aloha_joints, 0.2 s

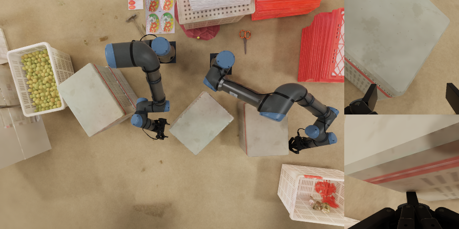R joints -210 -150 -54 -86 49 163, -510 -851 152, -55 44 -71, 83 24 -50, 0. L joints -268 -106 -119 -17 123 -82, -564 52 303, -24 -62 -74, -91 -11 39, 88. Camera -242 -56 1617, -15 8 -99, 21 -97 -11
[-4.676, -1.850, -2.084, -0.291, 2.139, -1.427, 1.00, -3.662, -2.626, -0.935, -1.504, 0.856, 2.852, 0.00]

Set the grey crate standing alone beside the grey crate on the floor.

[-4.676, -1.850, -2.084, -0.291, 2.139, -1.427, 1.00, -3.684, -2.623, -0.930, -1.528, 0.862, 2.875, 0.00]
